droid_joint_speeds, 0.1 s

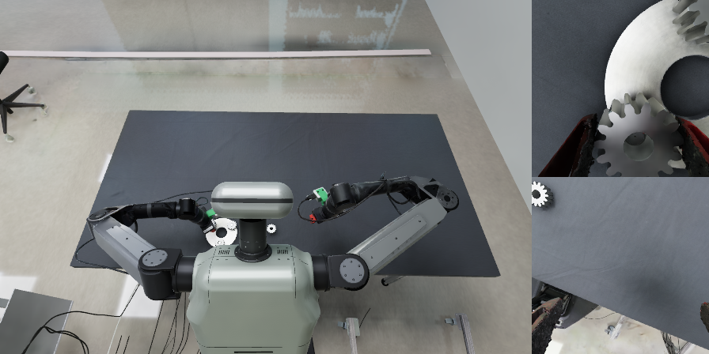R joints 50 118 -19 0 -88 78, 234 -254 238, 13 4 -99, 37 -93 1, 92. L joints -8 126 -43 40 73 -25, 289 205 34, 11 -22 -97, -88 -48 1, 50. Camera -156 -33 1198, 51 0 -86, -1 -100 0

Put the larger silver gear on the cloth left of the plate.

[0.00, 0.00, 0.00, 0.00, 0.00, 0.00, 0.00, -0.14, -0.03, 0.10, -0.13, 0.06, -0.05, 0.91]
